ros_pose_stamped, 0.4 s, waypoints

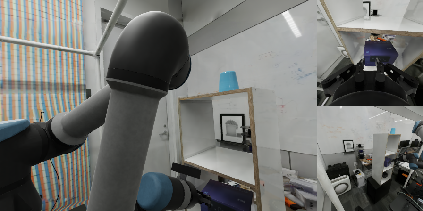R 529 -129 -79, 83 22 -51, 25 -97 0, 36. Camera 142 -458 254, 57 82 3, 82 -57 -7
pose: {position: {x: 0.5294, y: -0.1291, z: -0.0785}, orientation: {x: -0.863, y: -0.113, z: -0.489, w: 0.062}}
gripper: {position: 0.0358}

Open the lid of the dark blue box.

pose: {position: {x: 0.5297, y: -0.1201, z: -0.1216}, orientation: {x: -0.861, y: -0.124, z: -0.489, w: 0.069}}
gripper: {position: 0.0324}
